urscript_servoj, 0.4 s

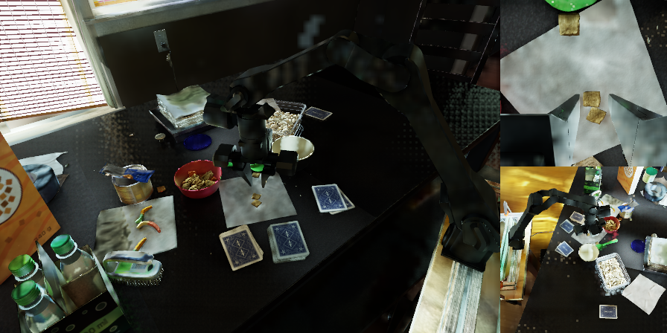R joints 8 128 100 -62 2 78, 421 57 40, 0 -4 -100, -94 -35 2, 27. Camera 96 477 503, 50 -61 -61, -80 -60 -6
servoj([0.1468, 2.2404, 1.7373, -1.0790, 0.0337, 1.3586])
rq_move(176)

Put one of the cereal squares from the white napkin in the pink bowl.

servoj([0.1559, 2.2373, 1.6635, -0.9834, -0.0066, 1.4481])
rq_move(172)
